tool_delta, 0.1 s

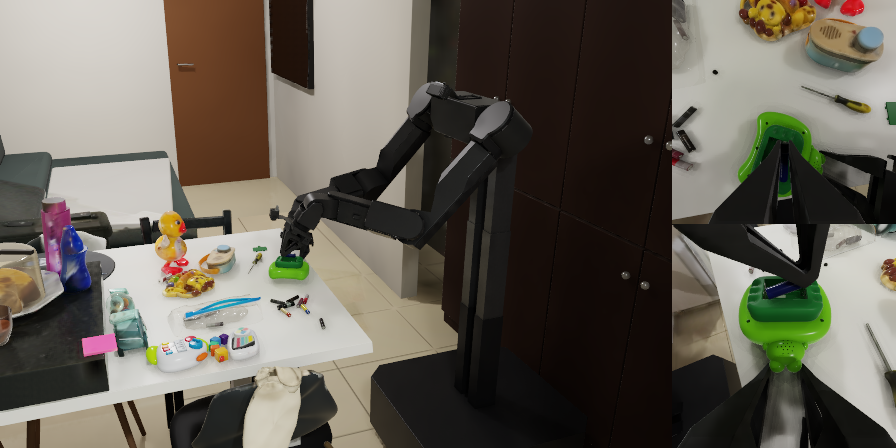R -133 804 1862, -9 59 -80, -99 1 12, 35. L -156 739 1786, -55 83 -9, -21 -3 98, 9. Camera 820, 0 34 94, 100 0 0

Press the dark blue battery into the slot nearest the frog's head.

R500500500500500500487 L504499495491506516491
